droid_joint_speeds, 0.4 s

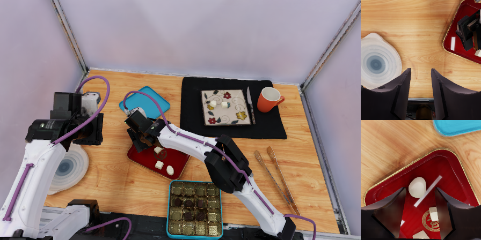R joints 59 142 119 -34 12 18, 322 180 26, 45 35 -82, 61 -79 0, 51. L joints 4 58 58 -55 2 3, 239 316 193, 58 0 -81, 0 -100 0, 34. Camera -110 20 847, 56 2 -83, 8 -100 3

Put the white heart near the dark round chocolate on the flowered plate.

[-0.01, 0.00, 0.00, 0.00, -0.01, 0.00, 0.39, 0.00, 0.00, 0.00, 0.00, 0.00, 0.00, 0.60]
